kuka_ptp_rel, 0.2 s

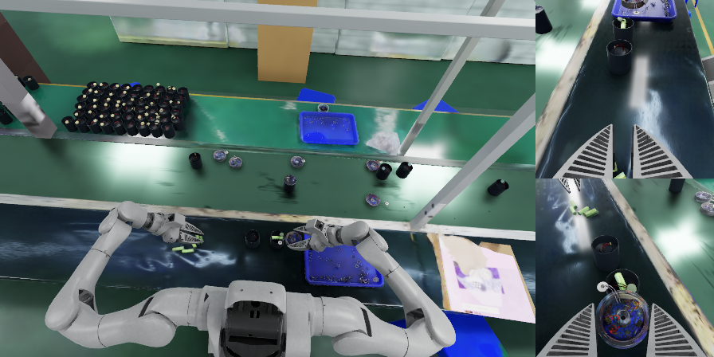R joints -92 -67 11 -137 31 -44 49, 363 -127 109, 21 63 -74, 95 -32 0, 68. L joints 110 69 -31 -112 -23 11 -75, 340 272 109, 9 -63 -77, -99 -13 -1, 22. Camera -129 -20 1301, 55 2 -83, 6 -100 2

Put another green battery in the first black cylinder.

R: PTP_REL {A1 0.19, A2 0.99, A3 -0.02, A4 -0.26, A5 -1.16, A6 -0.59, A7 0.87}
R: GRIP(56.9)
L: PTP_REL {A1 3.45, A2 2.47, A3 -0.69, A4 12.32, A5 -2.69, A6 -12.01, A7 -1.73}
L: GRIP(22.2)
